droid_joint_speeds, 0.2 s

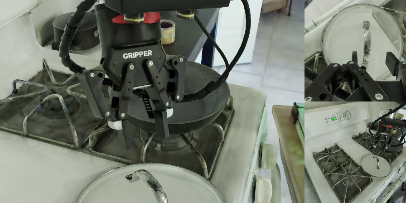R joints 9 -12 -1 -145 29 123 40, 388 142 127, -18 39 -90, 79 61 10, 50. Camera 339 510 434, 9 -82 -57, -99 -11 0

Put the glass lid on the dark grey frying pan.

[0.00, 0.01, 0.00, 0.01, 0.00, -0.01, 0.00, 0.43]
